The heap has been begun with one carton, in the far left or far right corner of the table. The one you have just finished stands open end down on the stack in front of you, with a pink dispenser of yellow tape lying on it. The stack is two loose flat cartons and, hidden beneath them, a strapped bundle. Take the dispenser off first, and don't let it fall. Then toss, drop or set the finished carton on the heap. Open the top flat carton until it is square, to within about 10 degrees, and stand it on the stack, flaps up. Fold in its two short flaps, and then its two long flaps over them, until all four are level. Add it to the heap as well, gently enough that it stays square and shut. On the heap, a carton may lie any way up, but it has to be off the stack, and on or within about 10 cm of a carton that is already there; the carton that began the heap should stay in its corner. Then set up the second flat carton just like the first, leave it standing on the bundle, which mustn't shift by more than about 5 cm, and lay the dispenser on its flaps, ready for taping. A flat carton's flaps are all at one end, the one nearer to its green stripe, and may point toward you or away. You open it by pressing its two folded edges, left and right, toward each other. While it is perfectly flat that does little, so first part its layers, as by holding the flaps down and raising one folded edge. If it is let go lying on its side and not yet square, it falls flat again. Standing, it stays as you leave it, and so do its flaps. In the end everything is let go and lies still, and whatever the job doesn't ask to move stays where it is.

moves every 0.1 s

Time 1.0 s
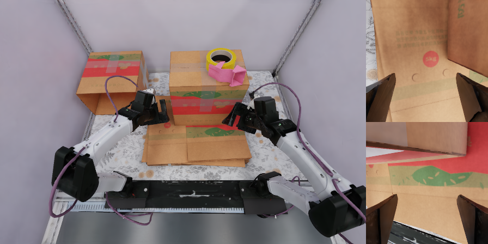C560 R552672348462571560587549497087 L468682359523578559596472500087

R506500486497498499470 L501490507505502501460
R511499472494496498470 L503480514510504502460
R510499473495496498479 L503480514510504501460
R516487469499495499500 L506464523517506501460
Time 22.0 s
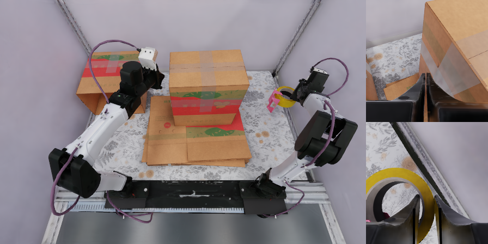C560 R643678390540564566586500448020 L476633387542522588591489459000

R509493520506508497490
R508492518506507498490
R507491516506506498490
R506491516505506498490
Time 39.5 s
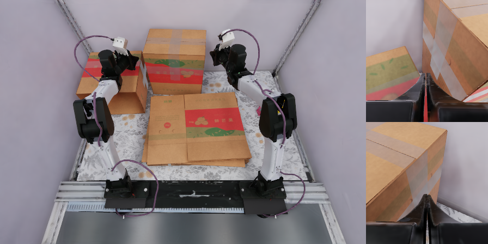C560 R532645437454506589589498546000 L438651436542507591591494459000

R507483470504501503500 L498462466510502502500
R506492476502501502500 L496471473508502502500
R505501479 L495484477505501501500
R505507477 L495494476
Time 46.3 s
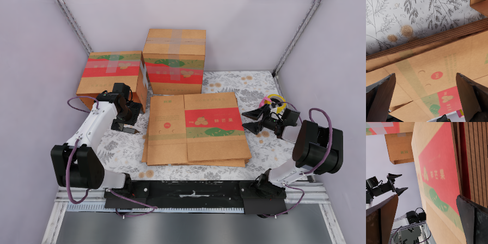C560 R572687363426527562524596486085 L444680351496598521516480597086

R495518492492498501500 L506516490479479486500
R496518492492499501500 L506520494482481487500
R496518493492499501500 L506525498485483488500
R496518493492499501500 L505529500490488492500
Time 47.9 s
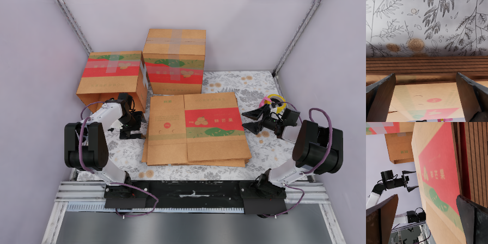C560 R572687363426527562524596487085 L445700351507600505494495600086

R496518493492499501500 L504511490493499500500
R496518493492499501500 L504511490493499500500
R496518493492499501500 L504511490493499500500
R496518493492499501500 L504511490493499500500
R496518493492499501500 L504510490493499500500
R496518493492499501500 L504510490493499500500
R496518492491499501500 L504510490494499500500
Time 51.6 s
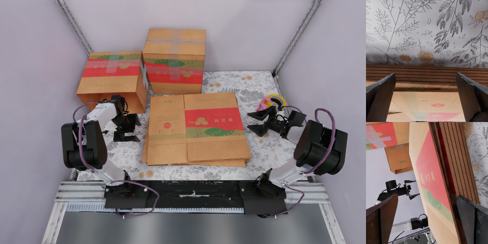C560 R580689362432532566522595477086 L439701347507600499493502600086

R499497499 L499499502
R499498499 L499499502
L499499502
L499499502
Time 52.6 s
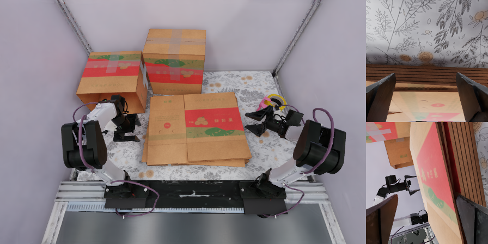C560 R575689361428531562522595479086 L439701347507600499493501600086

R485500498499495500500
R487500498499496500500
R486500498499495500500
R482500497499494500500
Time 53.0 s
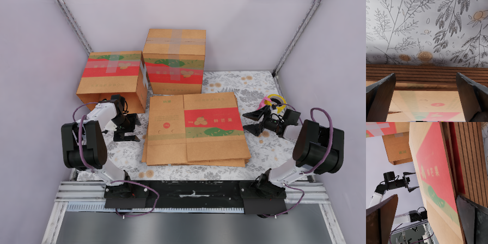C560 R573688361426530561523595480086 L439701348507600499493501600086

R484500497499495500500
R487500497498496500500
R488500497498496500500
R486500496498496500500
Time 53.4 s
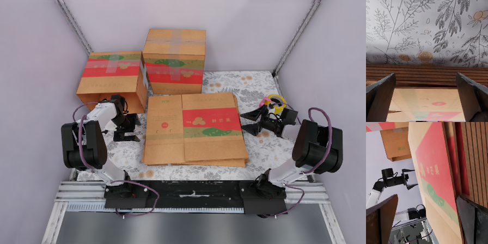C560 R570688361424530558525595482086 L439701348507600499493501600086

R484500496498495500500
R485500495497495501500
R490500496497497501500
R492500497497498501500
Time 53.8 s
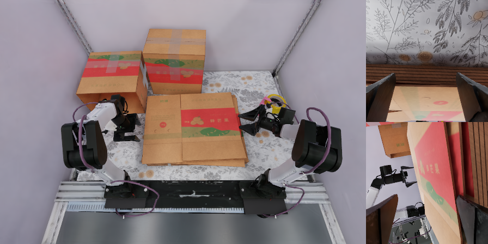C560 R568688361423530556526595483086 L439701348507600499493501600086

R492500497497498501500
R492500497497498501500
R492500497497498501500
R493500497497498501500
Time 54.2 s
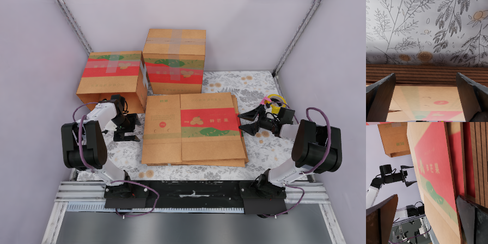C560 R567688360422530555526595484086 L439701348507600499493501600086

R495500497497499501500
R497500498
R498500498
R498500498
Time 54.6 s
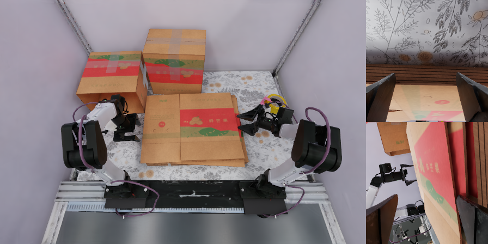C560 R566688360421531554526595483086 L439701348507600499493501600086

hold
hold
hold
hold
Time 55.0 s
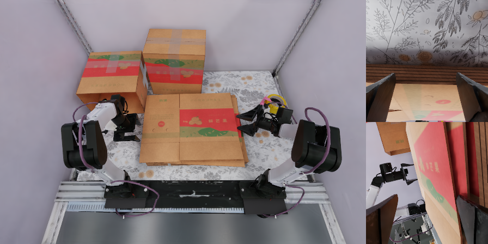C560 R565689360421531553525595481086 L439701348507600500492501600086

R502500501
R502500501
R502500501
R502500501
R508500503502502499500
R514500504501504499500
R518500505502506499500
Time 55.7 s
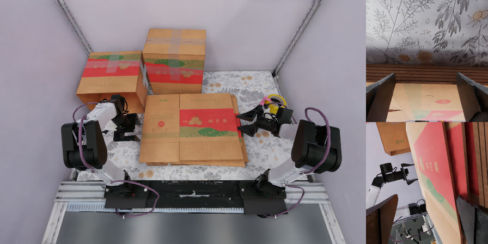C560 R566689359421532553524595479086 L439701348507600500492501600086

R520499506502507499500
R519498507503506499500
R515498506503505499500
R511500505504503498500
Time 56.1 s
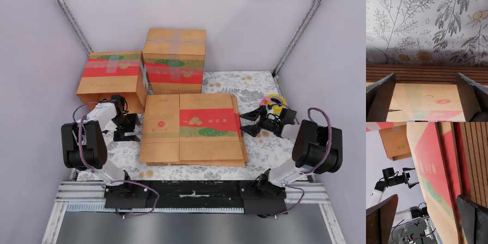C560 R569689360424532556523595478086 L439701348507600500492501600086

R508501505504502498500
R506503504504501498500
R504505503503501498500
R503507503503500499500
R503507503503500499500
R504506504504501498500
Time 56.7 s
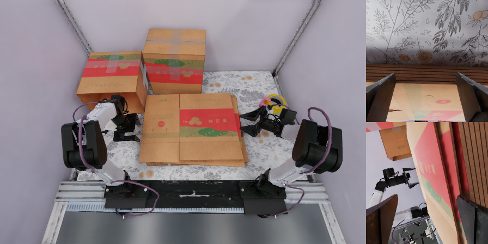C560 R569689360424532556523595477086 L439701348507600500492501600086

R504506504503501498500
R505506504503501498500
R505506504503501498500
R505506504503501498500
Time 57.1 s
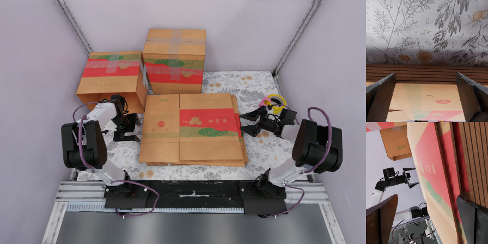C560 R569689360423531556522595478086 L439701348507600500492501600086

R504506503503501498500
R504506503502501497500
R504506504502502497500
R504506504501502497500
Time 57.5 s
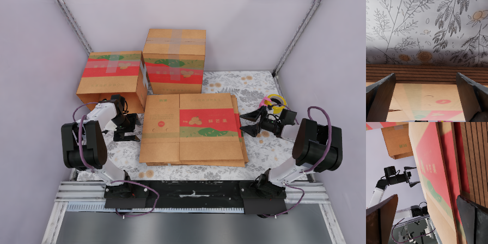C560 R569689360423529556521596480086 L439701348507600500492501600086

R503505503501502497500
R503505503501502497500
R503505504501502497500
R503505504501502496500
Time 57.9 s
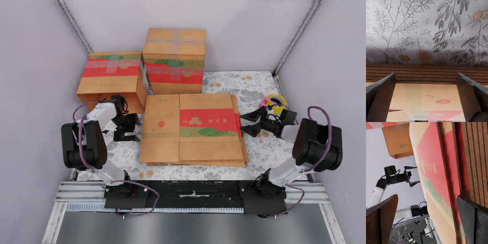C560 R569689360422528556521596481086 L439701348507600500492501600086

R503505504500502496500
R503505504500502496500
R503505504500502496500 L503500508500502500500
R503505504500502497500 L507500516500504500500
R503505504500502497500 L513500516
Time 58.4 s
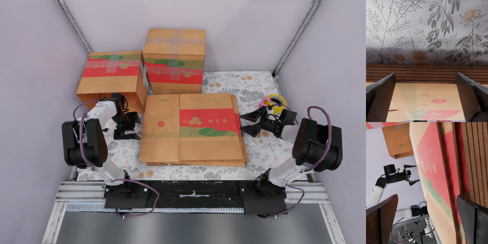C560 R569689360422528556521596481086 L438700350507600500493500600086

R503505504500502497500 L519501509499501500500
R503505503500502497500 L523501500
R503505503500502497500 L524500499
R503505503500502497500 L526500500499498498500
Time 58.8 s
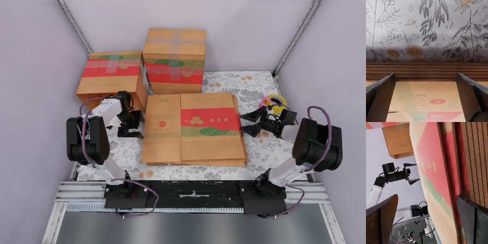C560 R569689360422528556521596481085 L443701352505600500496500600086

R503505503500502497500 L529499500500499498500
R505504507500504496500 L523499499500500497500
R507503511500506496500 L519499498500501496500
R505495511501513497500 L518500497499501494500
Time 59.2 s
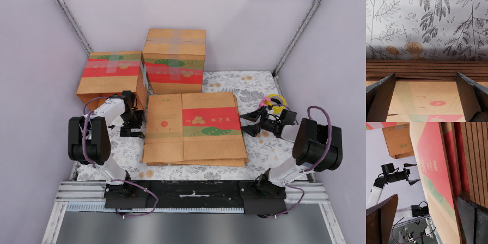C560 R569689360422528556521596480085 L445701352501600499495501600086

R503487510502519498500 L516500497499502494500
R496481504505515500500 L513500497500502494500
R491476500506509502500 L511500497499501494500
R490474499506502505500 L511500497499501494500
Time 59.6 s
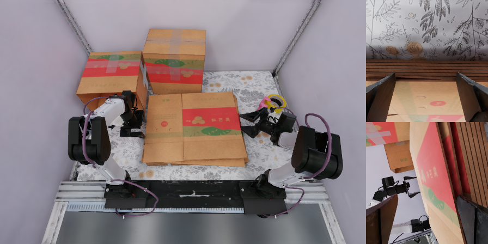C560 R569689361433531568522595478086 L445701352501600499495501600086

R488471496507497508500 L511500497499501494500
R486468493508493509500 L511500497500501494500
R484467491509491510500 L511500498500501494500
R483467488508489510500 L511500497500501494500
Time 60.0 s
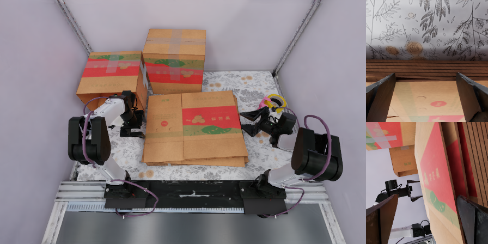C560 R569686362436527572520596482086 L445701352501600499495501600086

R482469487507488510500 L511500497499501494500
R480470484506487511500 L511500497499501494500
R478472481505486511500 L510500497500501494500
R476474478505485512500 L510500497499501494500
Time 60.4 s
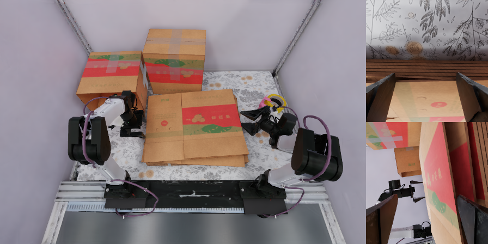C560 R569684362436523573518597486086 L445701352502600499495501600087

R476476478503484512500 L510500497499501494500
R477477479503484511500 L509499498500501495500
R483479483502486509500 L504500498
R486482485502488507500 L496502498499501503500
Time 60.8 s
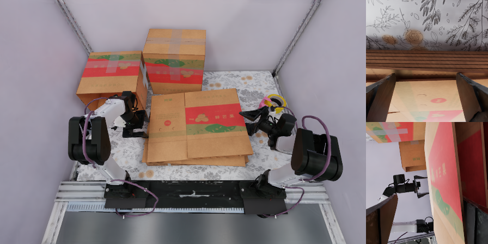C560 R566682361432519571515598488087 L449700352511599500496501600087

R487484485501489507500 L493502498499500505500
R487484486501489506500 L492502499500500505500
R488485487502490506500 L492502500500500505500
R491487489502492504500 L492501499500500505500
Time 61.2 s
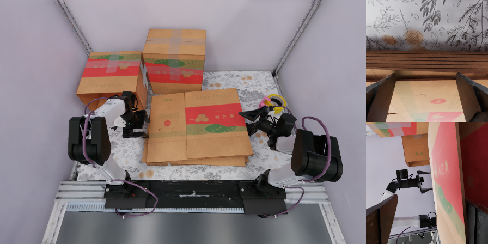C560 R565680359429517568512599488087 L449700352511599500496501600087

R494491491502494503500 L493501499500500504500
R497495494501496501500 L494501500500500504500
R498499497 L495500500
L497500500
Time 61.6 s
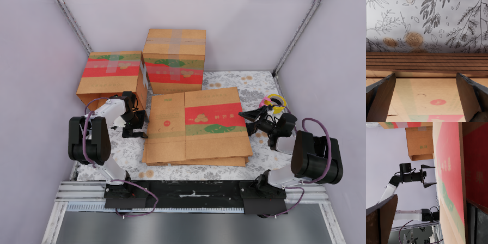C560 R563677357425514564510599491087 L449701352509600500496501600087

R500502500 L497500500
R501502500 L497500500
R501502500 L497500500
R501502500 L497500500
R500502500 L497500500
L497500500
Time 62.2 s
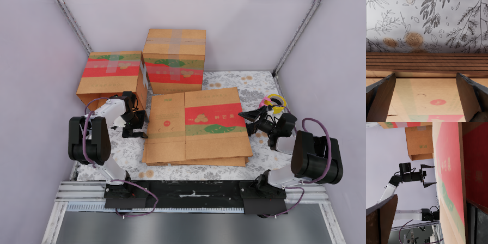C560 R563677357424514564510599490087 L449701352509600500496501600087

L498500500
L498500500
L498500500
L498500500
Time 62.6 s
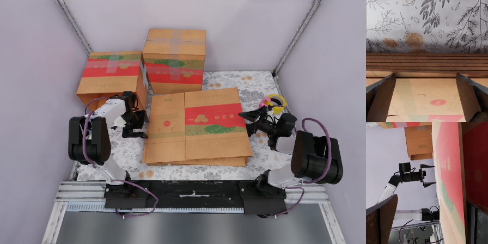C560 R563678357424514564510599490087 L449701352508600500496501600087

L498500500
R501502501 L496492493497500500460
R501503501 L495483486494500500460
R501504501 L494469484494501499460
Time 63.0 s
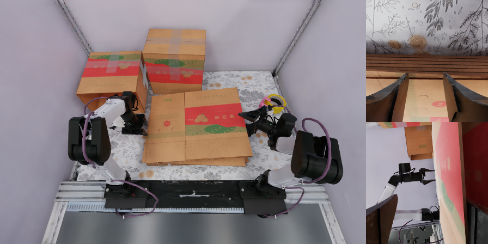C560 R563678357424514564510599490087 L447700350505600496497504600046

R501504501 L496456487496501497481
R501504501 L497458495499501496485
R501504501 L506457498504504495494
R501503501 L516458498506507494500
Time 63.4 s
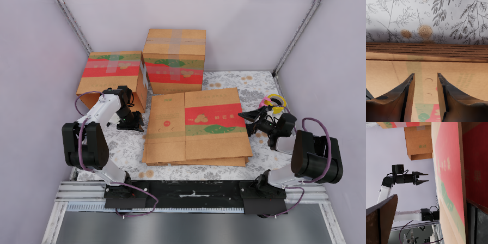C560 R563678357424514564510599490087 L445689348504600496498504600030

R501503501 L519463499507507493500
L531469499511511492500
L543478497512515491500
L544486496511515491500
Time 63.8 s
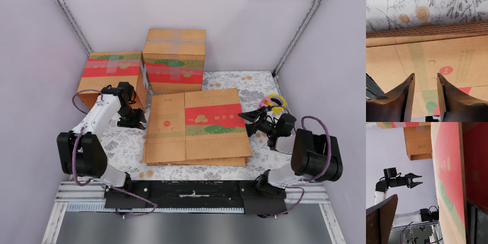C560 R563679357424514564510599490087 L449681348504600504506496600030

L547491493510516490500
L548493492510516490500
L546494493509515490500
L550492492510516489500
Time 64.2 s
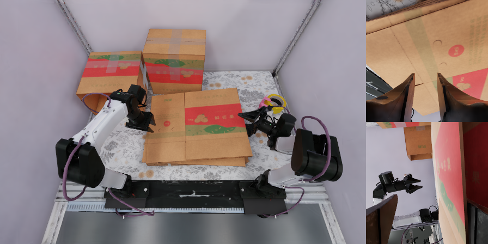C560 R563679357424514564511599491087 L462679343508599512525487596030

L550491492510516489500
L547492492509515489500
L550491491509516489500
L550490491509516489500
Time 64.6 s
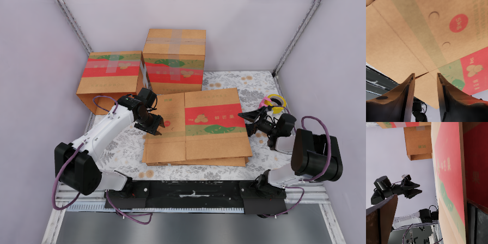C560 R563679357424514564511599491087 L471678340512598517538479590030

L547491491508515489500
L549490490509516489500
L550490490509516489500
L547491490508515490500
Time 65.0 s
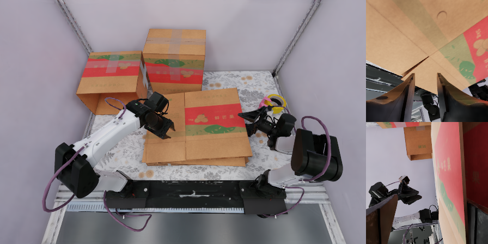C560 R563679357424514564511599491087 L483676336520596522551471581030

L548490490509516490500
L549490490509516490500
L546490491509516491500
L549489491509517490500
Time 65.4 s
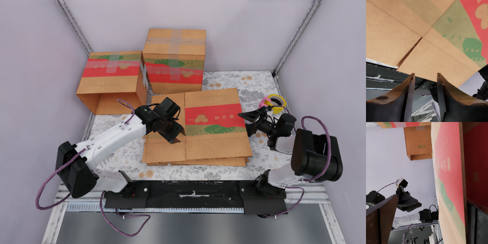C560 R563679357424514564511599491087 L496674330528593525564462568030

L551489493509517490500
L550489495509516491500
L554491494508515490500
L557491495509513489500
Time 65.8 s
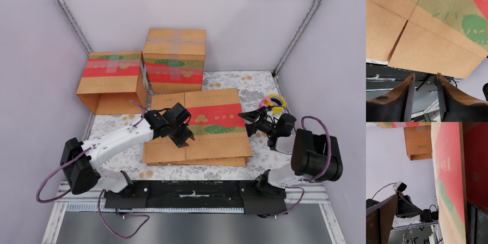C560 R563679357424514564511599491087 L506675325534591526572458555030

L554491495508511489500
L553500494506507489500
L552506495503504489500
L542504498502501490500
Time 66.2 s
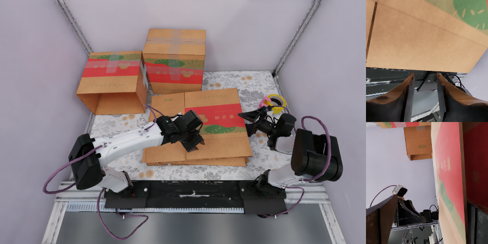C560 R563679357424514564511599491087 L516678322538588528575453547030

L537514497500501491500
L532520497500501491500
L526531496499502492500
L520541495498502494500
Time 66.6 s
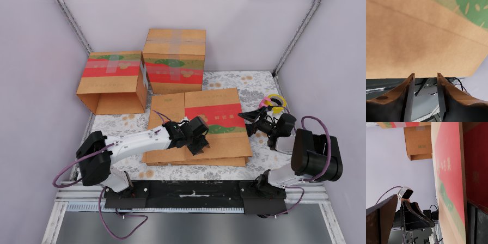C560 R563679357424514564511599491087 L521685321539588528575452546030

L514543496498502495500
L512541497498501495500
L513527497498501495500
L510518496497502496500
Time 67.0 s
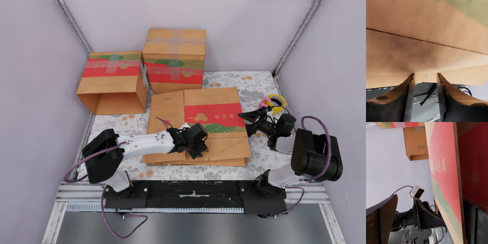C560 R563679357425515564511599490087 L521695320539588528575452546030

L506513494496502498500
R499498500 L504515493496502499500
R499498500 L502516491495502500500
R500498500 L499507491494502502500
R500498500 L496498490493502503500
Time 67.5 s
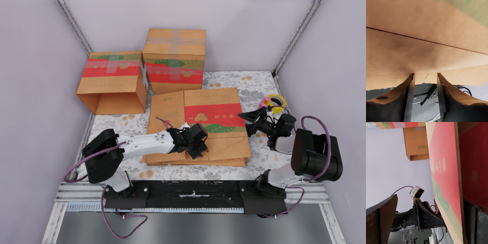C560 R563679357425515564511599490087 L521695320539588528575452546030

R500498500 L496483492492502503500
R500498500 L497468494492501502500
L504459497494501498500
L497456503493496495500
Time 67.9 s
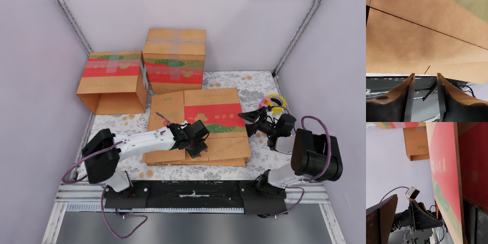C560 R563679357425515564510599490087 L519690319532591525578459548029

L485459508491491494500
L481466510490489494500
L476474511489487493500
L475481510488486493500
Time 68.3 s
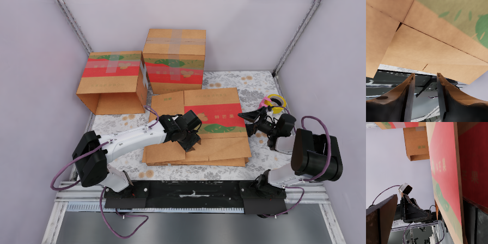C560 R563679357425515564510599490087 L510682325529593525571462559029

L476487509488487493500
L472492508488486494500
L469496505487486495500
L468499503486487496500
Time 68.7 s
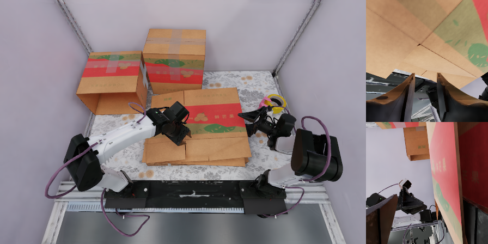C560 R563679357425514564510599490087 L499680330525594523560466572029

L466500504486486496500
L466500504486486495500
L469501503486487495500
L469500504487486495500
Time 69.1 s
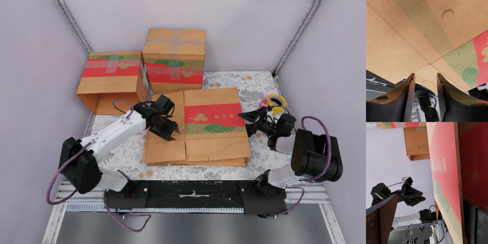C560 R563679357425514564511599490087 L486680335519596518547475584029

L469500504487486495500
L471499505488487495500
L470498507488486495500
L470497508489487495500
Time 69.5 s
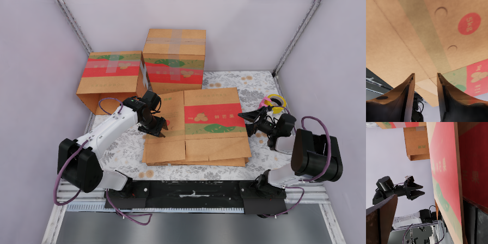C560 R563679357425514564511599490087 L473681339513598512532484594029

L473496510490488494500
L473496515490487494500
L474496517491487494500
L475496518491487494500
